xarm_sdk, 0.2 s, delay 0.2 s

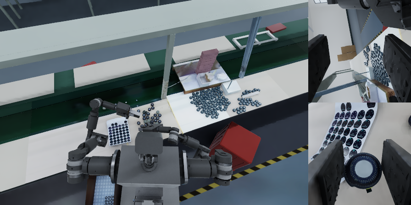R 331 82 100, 22 82 -52, 57 -55 -61, 29. L 372 98 257, -21 -95 -22, 12 19 -97, 42. Camera -134 -15 1278, 52 0 -86, 2 -100 1
right.set_servo_cartesian([331.1, 81.8, 100.4, -130.4, -36.1, 11.4])
right.set_gripper_position(290)
left.set_servo_cartesian([372.3, 97.6, 257.4, -102.5, 4.2, 166.7])
left.set_gripper_position(415)

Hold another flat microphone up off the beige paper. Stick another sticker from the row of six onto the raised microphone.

right.set_servo_cartesian([334.6, 62.8, 43.6, -180.0, -44.8, 59.6])
right.set_gripper_position(185)
left.set_servo_cartesian([372.4, 97.7, 257.6, -102.5, 4.3, 166.7])
left.set_gripper_position(414)
